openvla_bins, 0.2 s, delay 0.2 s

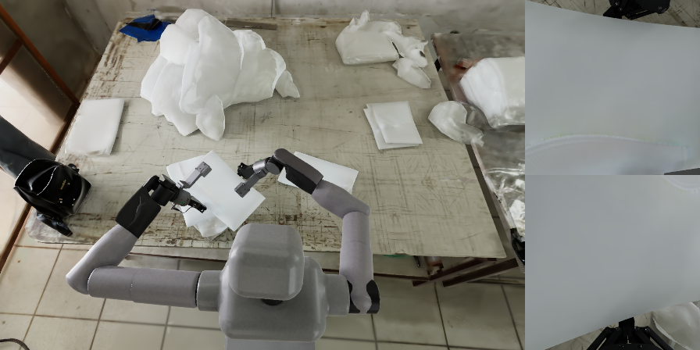R -102 -3 1250, -60 15 79, -60 -73 -32, 0. L -238 135 1179, 35 34 87, 73 49 -48, 0. Camera 1253, -1 -49 -87

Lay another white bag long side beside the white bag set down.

149 130 125 129 125 123 0 152 132 124 128 128 128 0
